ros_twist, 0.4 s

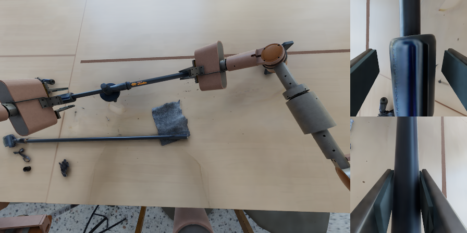R 644 43 102, 15 78 -61, 87 19 46, 20. L 532 460 147, 52 -14 -84, -85 -16 -50, 56. Camera 354 51 613, 23 4 -97, 1 -100 -4

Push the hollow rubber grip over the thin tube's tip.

right_twist: {linear: {x: 0.000, y: 0.000, z: 0.000}, angular: {x: 0.00, y: 0.00, z: 0.00}}
right_gripper: {position: 0.001}
left_twist: {linear: {x: -0.065, y: 0.000, z: 0.170}, angular: {x: -0.04, y: 0.01, z: 0.01}}
left_gripper: {position: 0.056}
